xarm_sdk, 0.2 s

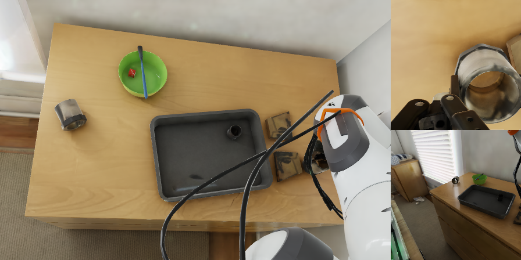R 516 -497 56, 0 1 -100, 14 99 1, 53. Camera 287 4 850, 32 -20 -93, 4 -97 23
arm.set_servo_cartesian([515.6, -497.4, 56.2, 179.7, 0.1, 171.7])
arm.set_gripper_position(507)

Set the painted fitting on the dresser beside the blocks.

arm.set_servo_cartesian([516.6, -500.2, 51.3, 179.9, 0.2, 171.6])
arm.set_gripper_position(125)
